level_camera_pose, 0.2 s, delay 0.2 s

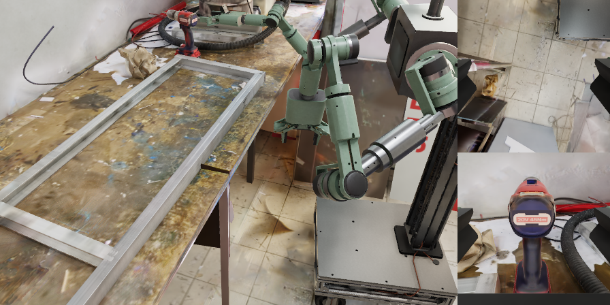R -102 596 1864, -85 10 52, 52 -1 85, 75. L 205 675 981, 4 95 31, 99 0 -12, 75. Base. Head -20 33. Camera 827, 0 59 81, 100 0 0
R474649716415510552552499585075 L551669495504595531599500488075 B500500500 E500500

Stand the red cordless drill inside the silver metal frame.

R470651718415510551552499586075
